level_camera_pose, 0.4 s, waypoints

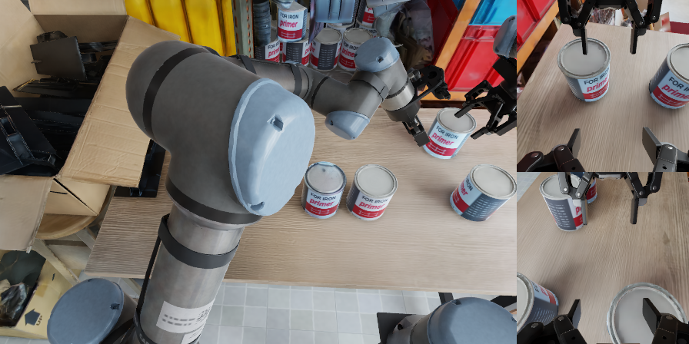R 522 619 601, -58 81 -9, -16 0 99, 76. L 391 618 582, 58 81 9, 16 0 -99, 76. Camera 754, -2 80 60, 100 3 0
R631655400442581491484500599076 L598655395558581509516500401076

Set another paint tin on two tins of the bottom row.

R640655408441580490484500599076 L608655403559580509515500401076
